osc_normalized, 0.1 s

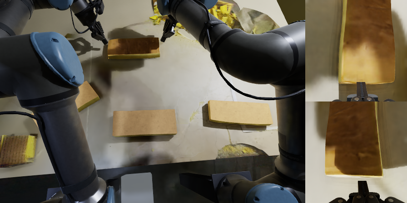R 737 -105 52, -29 39 -87, 95 1 -31, 0. L 738 193 49, -28 -39 -88, -95 0 31, 0. Camera 133 20 744, 35 -6 -93, -8 -100 3

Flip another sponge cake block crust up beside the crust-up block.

[-0.072, 0.095, 0.039, 0.024, -0.022, 0.042, 0.99, -0.126, 0.100, 0.040, -0.018, -0.028, 0.050, 1.00]
